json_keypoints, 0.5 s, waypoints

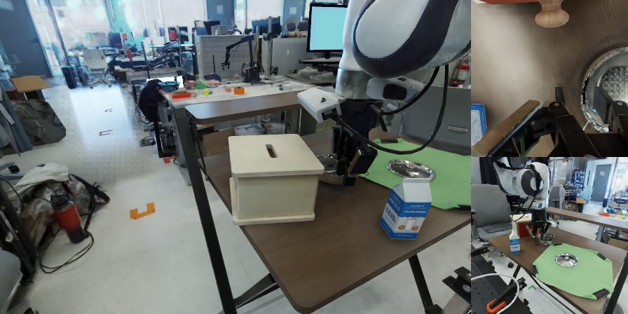R 594 92 30, -2 0 -100, 94 -34 -2, 37. Camera 270 452 300, 84 -30 -46, -35 -94 -2
{"arm": {"points": [596.6, 92.1, 150.1, 567.0, 101.4, 30.8, 620.5, 82.1, 29.6]}}

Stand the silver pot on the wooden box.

{"arm": {"points": [599.6, 92.9, 144.1, 574.3, 102.3, 24.2, 624.8, 84.1, 24.1]}}
